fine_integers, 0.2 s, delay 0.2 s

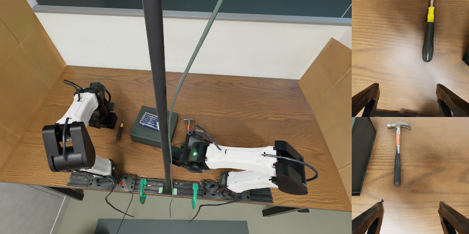R 150 -98 118, 66 -6 -75, -6 -100 2, 59. L 223 316 118, 5 8 -100, 0 -100 -8, 59. Camera -183 -36 847, 56 3 -83, 8 -100 1
15011,-9795,11791,28992,-769,10954,5926,22319,31627,11786,-30563,1,-711,5919

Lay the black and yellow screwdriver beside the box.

15022,-9799,11802,28992,-772,10958,6018,22308,31809,12195,-30430,-28,-970,6031
